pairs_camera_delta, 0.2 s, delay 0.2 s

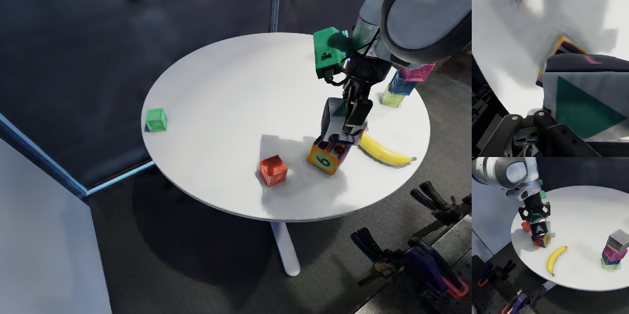R 253 -89 527, 6 62 79, 20 -78 59, 70. Camera 532, -6 -62 -79

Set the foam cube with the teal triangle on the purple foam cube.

position x=+3 y=+13 z=+23 rotation rx=-0.1 ry=+0.1 rz=+0.0 grip=-40
